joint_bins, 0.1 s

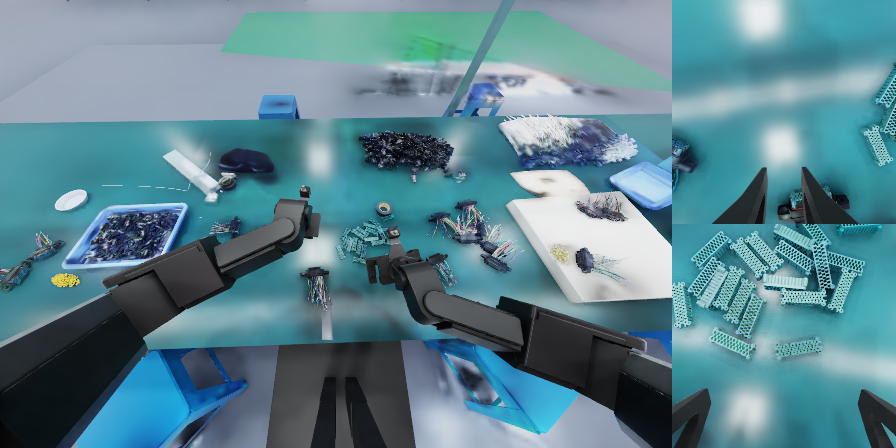R joints -12 33 69 -115 -25 -59 57, 400 -126 92, 49 9 -87, 19 -98 1, 100. L joints 30 -25 -65 101 34 56 -81, 490 118 110, 22 -1 -98, -10 -99 -1, 22. Torso joints 33. Base. Camera 219 25 628, 50 0 -87, 0 -100 0

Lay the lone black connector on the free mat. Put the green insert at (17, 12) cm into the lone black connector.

127 145 119 127 106 147 124 254 128 143 123 120 113 155 122 60 128 128 128 128
